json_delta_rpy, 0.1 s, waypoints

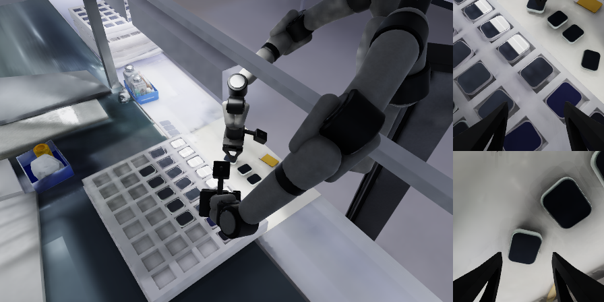R 376 40 33, 1 -1 -100, -17 99 -1, 49. L 335 303 120, 16 -70 -70, -98 -22 0, 55. Camera 170 806 846, 20 -67 -71, -96 -29 0

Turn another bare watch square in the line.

{"right": {"position": {"x": 4.1, "y": -0.8, "z": -2.0}, "rotation": {"roll": 0.5, "pitch": 0.2, "yaw": -5.1}, "grip": 0.57}, "left": {"position": {"x": 0.0, "y": 0.3, "z": -0.3}, "rotation": {"roll": 0.1, "pitch": 0.0, "yaw": 0.2}}}
